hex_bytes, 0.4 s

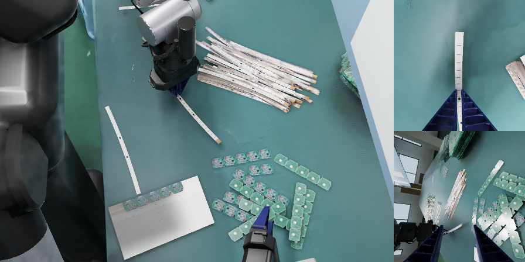R 141 964 273, 31 34 89, 22 89 -41, 45. L -49 1097 630, -2 100 -1, 83 2 56, 8. Camera 1138, 0 90 43, 100 0 0

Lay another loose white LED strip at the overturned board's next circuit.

8008008008008008008D87DA32386487181EAFEFFF
